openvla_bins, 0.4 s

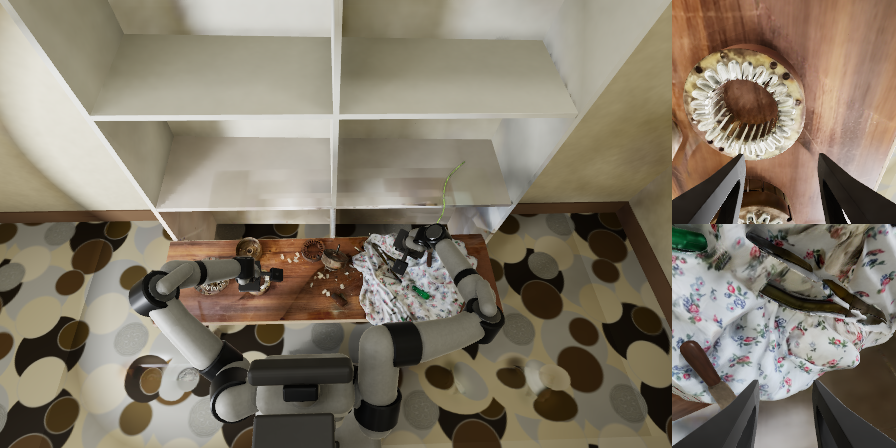R 246 92 1326, 4 33 94, -89 -43 19, 33. L -292 208 1338, -9 45 89, 4 89 -45, 45. Camera 1342, 1 -51 -86

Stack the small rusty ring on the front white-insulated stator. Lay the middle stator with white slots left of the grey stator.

109 130 127 126 134 145 97 125 125 121 132 125 124 130
